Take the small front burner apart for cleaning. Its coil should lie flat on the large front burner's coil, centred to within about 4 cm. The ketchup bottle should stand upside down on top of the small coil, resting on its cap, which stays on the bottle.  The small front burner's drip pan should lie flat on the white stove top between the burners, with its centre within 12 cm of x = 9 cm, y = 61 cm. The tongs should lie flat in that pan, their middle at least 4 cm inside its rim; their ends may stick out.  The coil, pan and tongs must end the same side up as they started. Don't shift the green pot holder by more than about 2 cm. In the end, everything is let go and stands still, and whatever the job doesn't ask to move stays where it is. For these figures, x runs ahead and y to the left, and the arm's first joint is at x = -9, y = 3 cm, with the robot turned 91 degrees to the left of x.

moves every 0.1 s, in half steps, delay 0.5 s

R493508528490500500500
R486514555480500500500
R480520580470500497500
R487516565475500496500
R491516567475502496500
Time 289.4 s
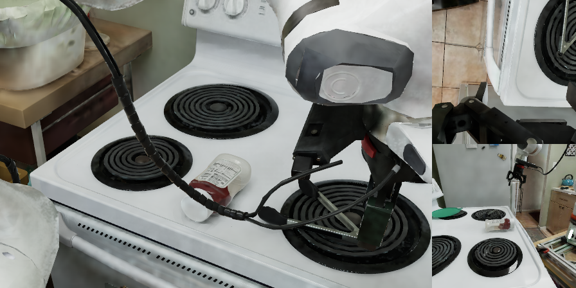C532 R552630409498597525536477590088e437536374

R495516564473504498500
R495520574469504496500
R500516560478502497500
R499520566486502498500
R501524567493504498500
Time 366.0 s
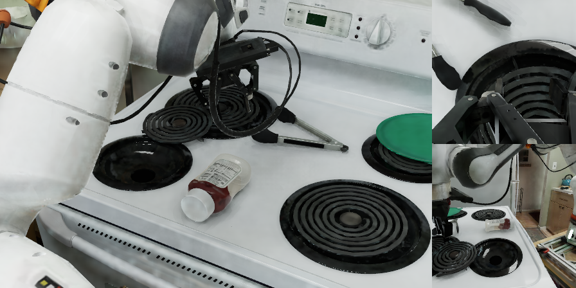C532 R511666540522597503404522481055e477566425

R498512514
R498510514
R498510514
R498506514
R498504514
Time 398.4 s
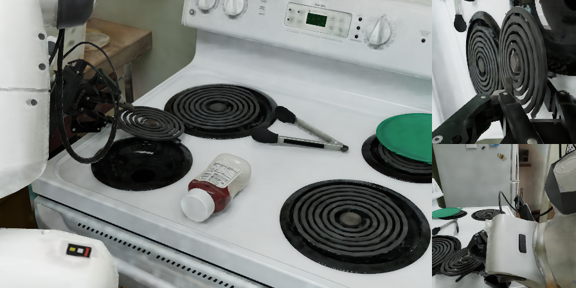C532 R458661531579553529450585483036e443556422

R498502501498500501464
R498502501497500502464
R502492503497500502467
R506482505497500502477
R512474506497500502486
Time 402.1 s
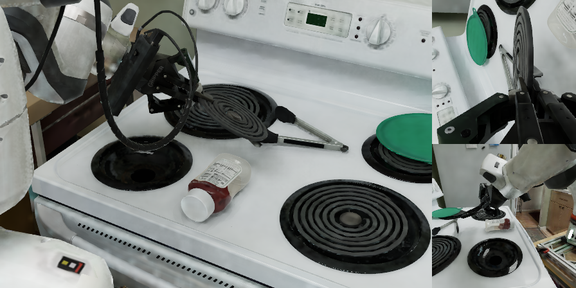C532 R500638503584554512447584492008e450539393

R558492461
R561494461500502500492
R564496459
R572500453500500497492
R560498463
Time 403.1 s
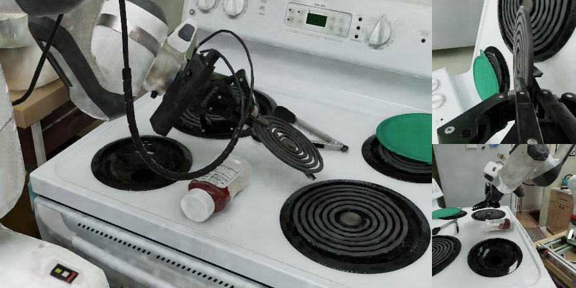C532 R524640484583555501445583499008e452537385

R563502460503502498492
R569506455503502498493
R556502465
R558518474
R559534485505500496492
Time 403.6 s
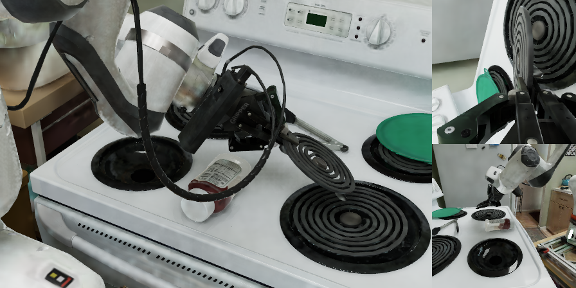C532 R536642474583555498445583499008e453537382

R546530498
R538534507
R529534516
R524526522
R522520523
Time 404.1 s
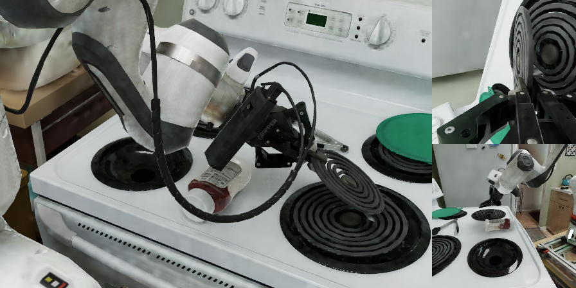C532 R546645465583555496445583501008e455537381

R520512523503496500514
R518508524502496506512
R511516522502496513524
R507526520503498520515
R501536514502498529522
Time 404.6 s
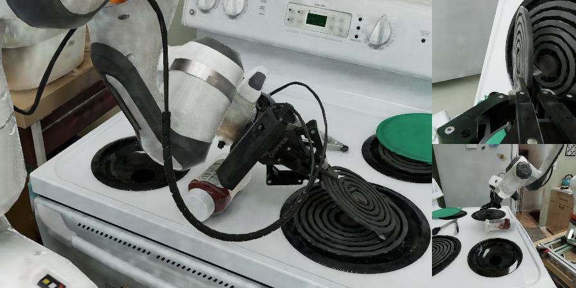C532 R550651462583555495445583502008e458538384

R497542512500500533515
R494546515500500537514
R492550516500498540506
R492548519500498540509
R495544516500498537500
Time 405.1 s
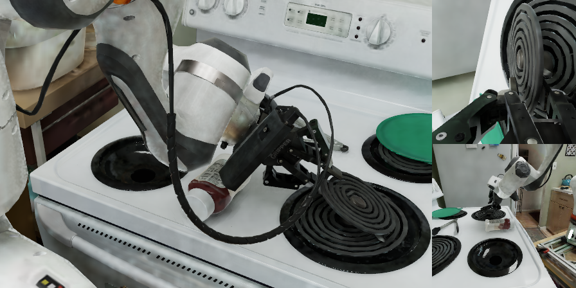C532 R550653463580560498440580503031e459538384

R495534516500498530505
R495526516501498524500
R493512518501498522507
R493500518501498522506
R511472514500498527517
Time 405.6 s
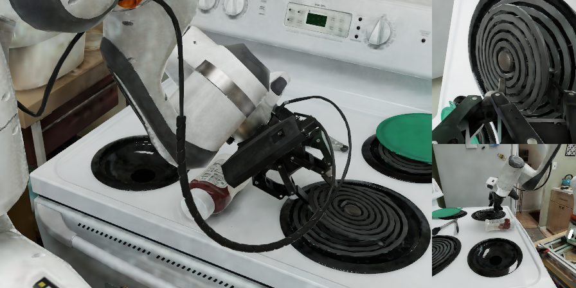C532 R546660463566575498425566503049e460538384

R527444512502498533512
R544418509502498539526
R555404504501498542516
R540430503498496531514
R522462506499496518505
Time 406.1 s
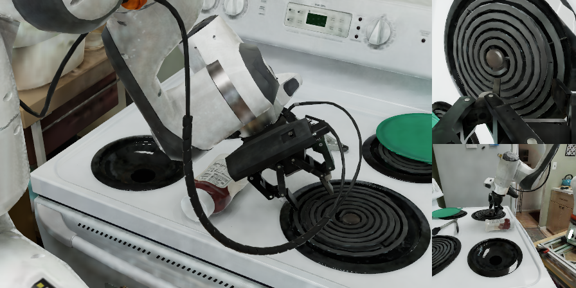C532 R543663464552585497415552504061e461538384

R506494508497496510500
R498512507496498508500
R496514505496500508500
R498512507496500505500
R502510509
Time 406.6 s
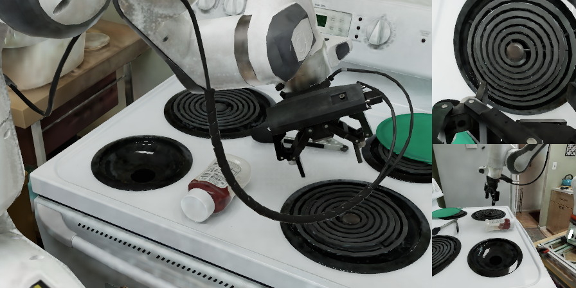C532 R550648464533594500406533505088e460537381

R504506509
R505502506
R505500504
R504498499
R503498498
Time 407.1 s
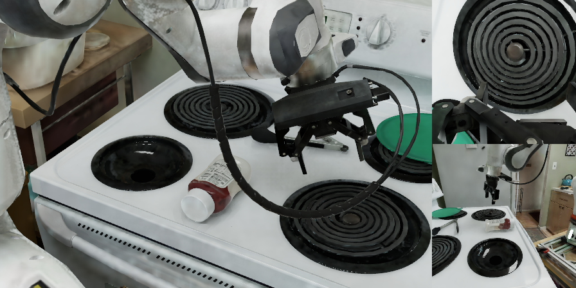C532 R550648464530595500405530503087e460537381

R500498497
hold
hold
hold
R471496512492508509500
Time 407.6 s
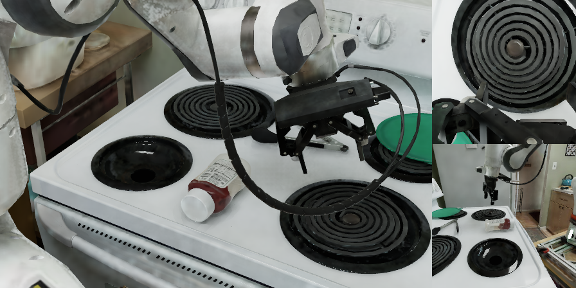C532 R550649466530596499405530503087e461538383

R444492522484516515500
R448490527485516514500
R438490541484522515500
R434494545480526517500
R450500537484524515500
R447502542482524516500
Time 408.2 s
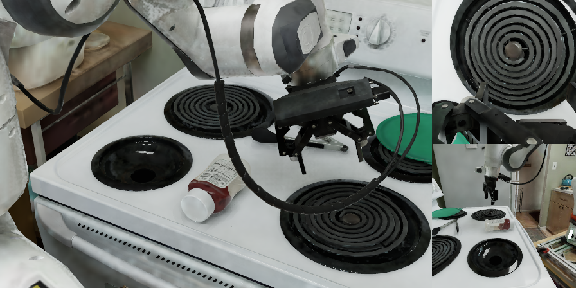C532 R549649465527596496404527504087e461538383

R441504545479528516500
R455506536482524513500
R448508544481526514500
R441510545479528516500
R455510536481524512500
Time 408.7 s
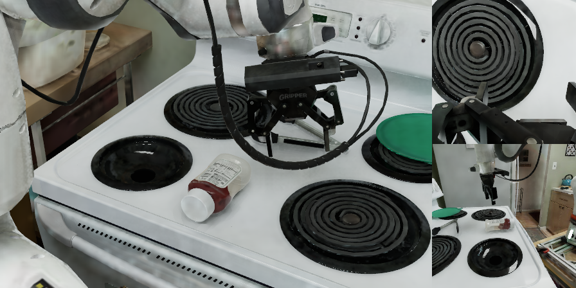C532 R535646470515597483402517511087e462539388

R453514540481524512500
R456516538480524510500
R456516538480524510500
R473512530485520506500
R477512530488518504500
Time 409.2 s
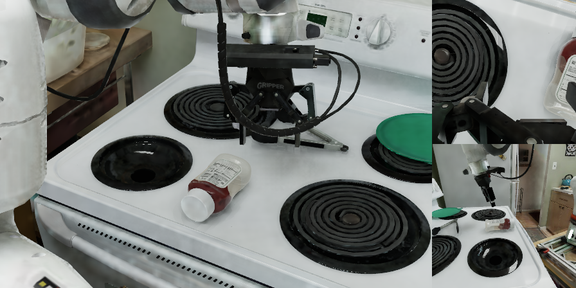C532 R523646476500595470403508522087e466543397

R481510524488518504500
R481508522490516503500
R483508520488516501500
R486510518490514500500
R488510517492514499500
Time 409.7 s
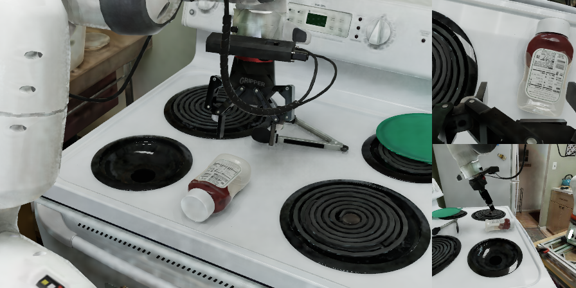C532 R514648481488591461405501531087e470548406

R488510517492512499500
R488508514492512499500
R490508513490512497500
R496506511492510496500
R500506507494508495500
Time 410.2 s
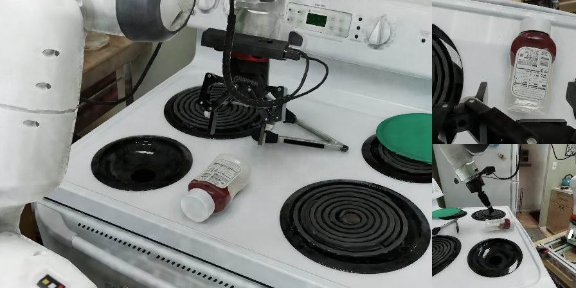C532 R509649483482588457407498537087e472552410

R503506508495508494500
R504506505497508492500
R504504505498508494500
R504504502498506494500
R504504502
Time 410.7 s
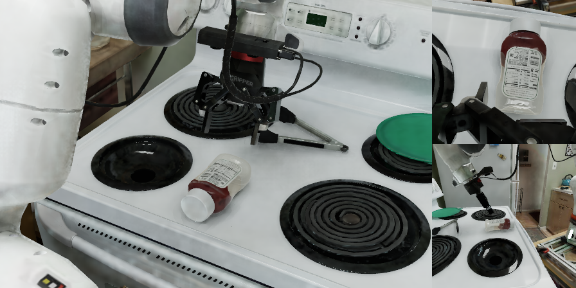C532 R507649485478587455408497539087e473554413

R506504501
R507502500
R506502498
R504500499
hold
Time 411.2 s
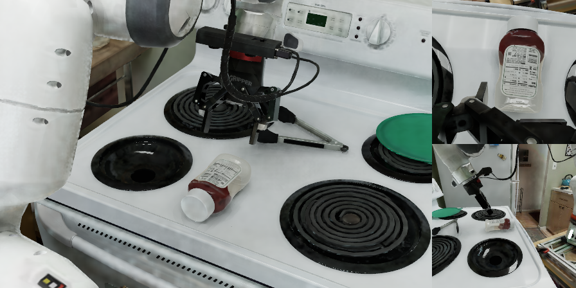C532 R506650486478587455409499542087e473554413

hold
hold
R497514492500502500500
R492530486500506500500
R486544478500508500500
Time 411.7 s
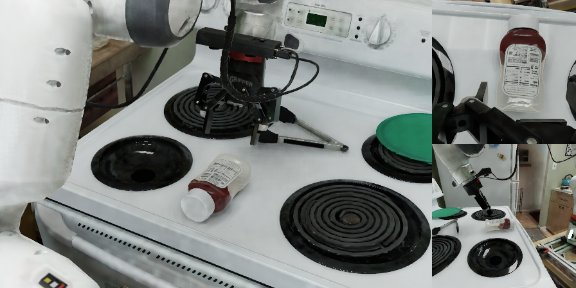C532 R507650486479586455410500543087e473555414

R481554474500512500500
R477562470503510500500
R475564466504508502500
R474562465504506502500
R472558463504504502500
R475548466506504501500
R476540468506504501500
R480526473506504501500
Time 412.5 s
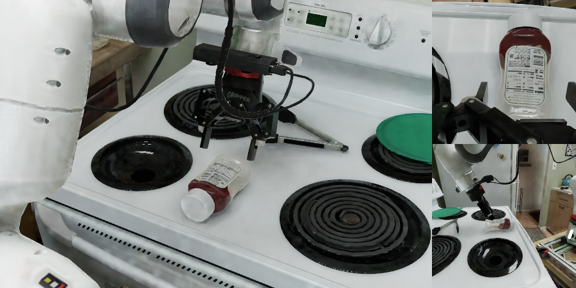C532 R506658483478586454411502546087e473555414

R482518476506504501500
R486510481506504501500
R487506482506504501500
R488502487506504501500
R489498488506504501500
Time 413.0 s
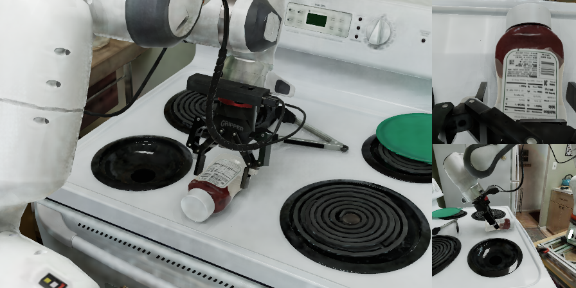C532 R503668478478585453411502546087e473555414

R490498490506504501460
R490496490506504501460
R490496490506504501460
R488496491506504501460
R490498493504502502460
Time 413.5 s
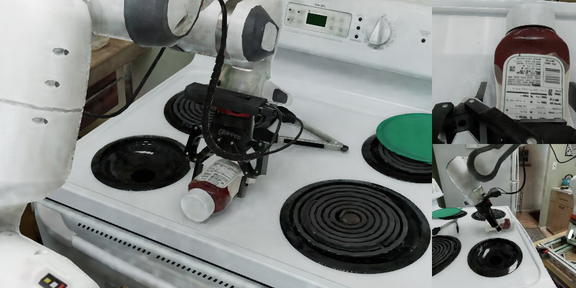C532 R502671477477585453411502546087e473554413

R492498496503502500460
R496498501501500502460
R498498504
R501498504
R502500503
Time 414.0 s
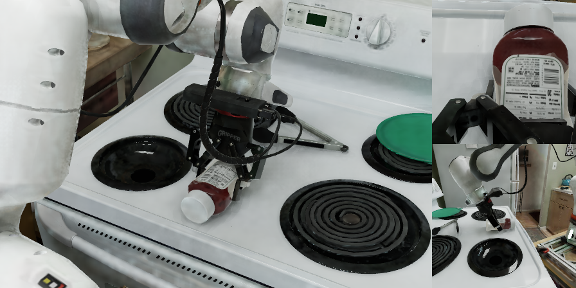C532 R502671476477586455412501547072e473553412

R502500503
R504492505
R503484508
R503468508
R505452506
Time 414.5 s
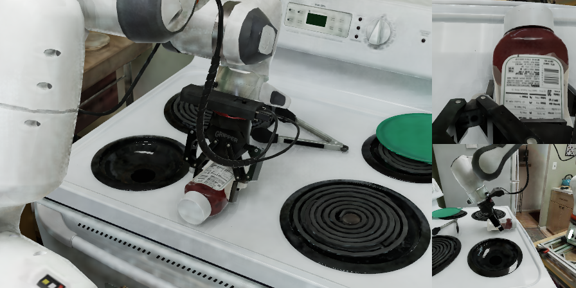C532 R500671475476587456412500548072e472552410

R501434502
R500418497
R499434496
R499456496
R498478494
R498492494495500504490
R498496494495500504490
R498496494495500504490
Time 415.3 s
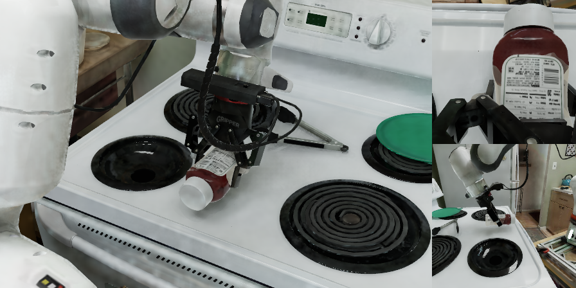C532 R501663477477588458412500548072e471550408

R498496497495498504490
hold
R501498504
R504502505
R502504503
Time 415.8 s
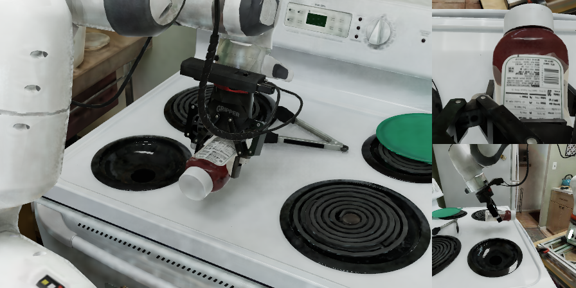C532 R501659476477588458412500548072e470549407

R501504502
hold
hold
hold
hold
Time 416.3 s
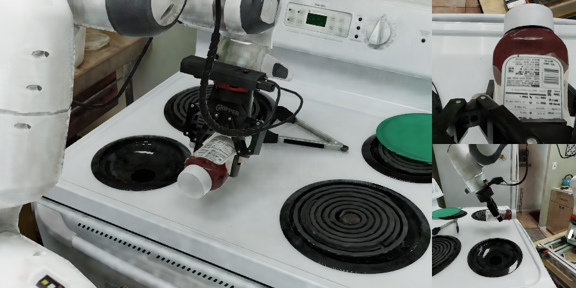C532 R501658476476587456412500548072e470549407

R516488495508508487490
R531480492515514474490
R545472486524520462490
R552468479528522454490
R553466468530524450490
R551466462530524447490
R551470462532524449490
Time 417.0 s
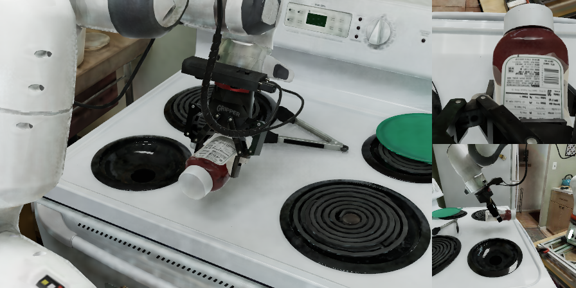C532 R501658477476587457412500548072e470549406

R551472462532524449490
R554476462532522449490
R558478461532522449490
R560480463533522450490
R560480463533522450490
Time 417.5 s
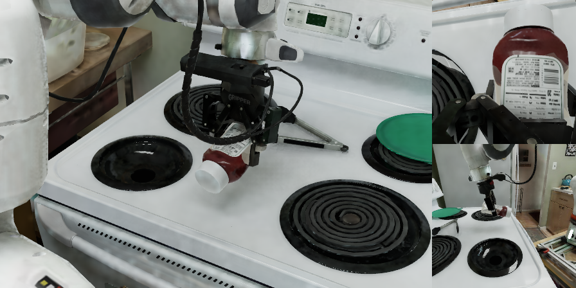C532 R511653477493596473421511561072e464542396

R562482463532522453490
R564484465532522453490
R565486466534520455490
R564488469535520454490
R561488471534518455490
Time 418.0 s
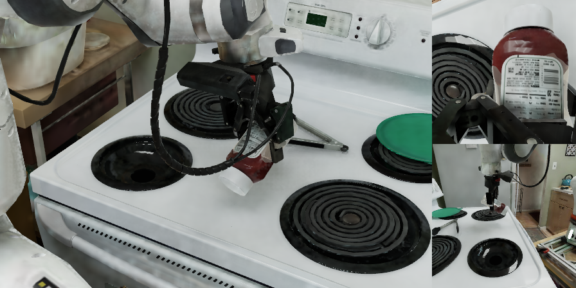C532 R523648473518598489436520574072e457537383

R558488474534518455490
R555488476535518456490
R552490479536516458490
R550492480536516461490
R550494483534514462490
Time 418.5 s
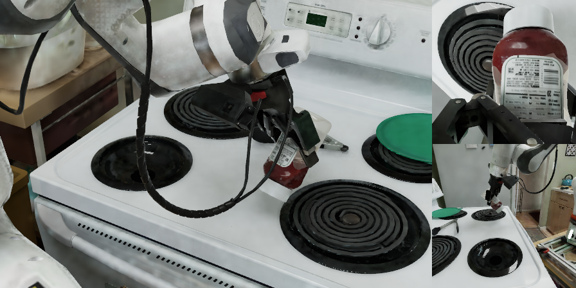C532 R538646467545589500455522586072e453536377

R548498487534514462490
R548502491534514465490
R529518498527510472490
R510532507520508477490
R494540515513502488490
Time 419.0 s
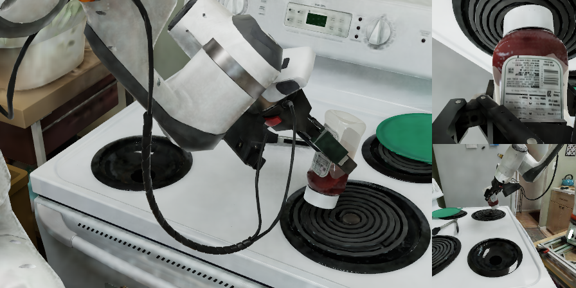C532 R554642461570571506475517595072e453536377

R486544518508498494490
R484540515504494499490
R484532512503494500490
R484528512501494502490
R483524510501494502490
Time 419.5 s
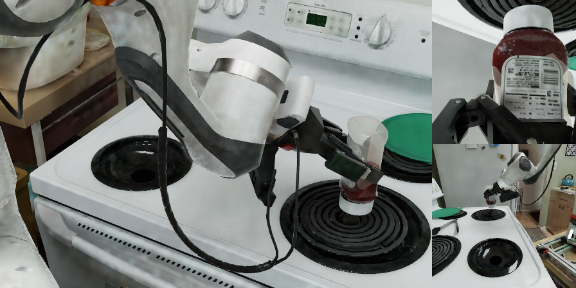C532 R564642457585553508488506599072e456537379

R483522510500492500490
R483524510500492500490
R483522510500492500490
R482520509501494502490
R480518510501494502516
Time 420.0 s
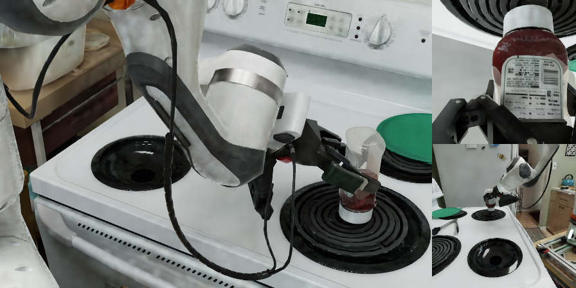C532 R564647458585551507489503599072e459537382

R480516510501494502516
R480514510501494502516
R482516509501492502510
R482516506501494502500
R484516502
